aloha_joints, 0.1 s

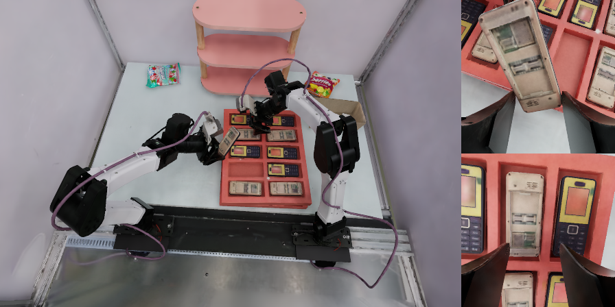R joints 23 118 96 -51 -34 -70, 385 -61 100, 1 61 -79, 99 12 11, 60. L joints -31 71 37 2 34 15, 245 62 139, 32 -84 -43, -92 -39 7, 54. Camera -199 10 946, 47 1 -88, 6 -100 2
[-0.533, 1.235, 0.637, 0.032, 0.598, 0.258, 0.62, 0.407, 2.055, 1.683, -0.889, -0.597, -1.215, 0.69]

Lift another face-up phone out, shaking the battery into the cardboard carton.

[-0.617, 1.317, 0.800, -0.209, 0.545, 0.426, 0.15, 0.405, 2.139, 1.832, -0.942, -0.621, -1.174, 0.68]
